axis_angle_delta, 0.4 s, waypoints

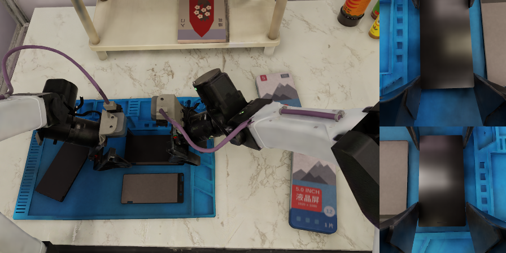R 285 85 38, -3 83 -56, 100 3 0, 67. L 281 191 21, 2 -83 -56, -100 -2 0, 70. Camera 1 1 701, 45 6 -89, 3 -100 -5

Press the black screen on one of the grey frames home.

right position: 0.0 -0.1 -0.3; rotation: -0.96 -0.20 -0.20 0.5; gripper: 8.0
left rotation: -1.00 -0.08 -0.02 0.2; gripper: 6.7
